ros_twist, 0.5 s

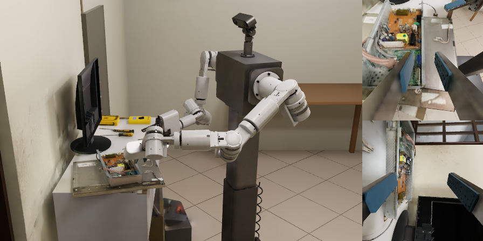R 497 21 119, 93 36 -11, 10 4 99, 76. L 563 192 101, 1 -74 -68, -100 -2 0, 31. Base. Camera 896 1741 849, -29 -89 -34, -95 31 0

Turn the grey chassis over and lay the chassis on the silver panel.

right_twist: {linear: {x: 0.011, y: -0.004, z: -0.008}, angular: {x: 0.02, y: 0.00, z: 0.00}}
right_gripper: {position: 0.075}
left_twist: {linear: {x: 0.003, y: -0.033, z: -0.018}, angular: {x: -0.01, y: 0.00, z: 0.00}}
left_gripper: {position: 0.031}
cmd_vel: {linear: {x: 0.000, y: 0.000}, angular: {z: 0.000}}
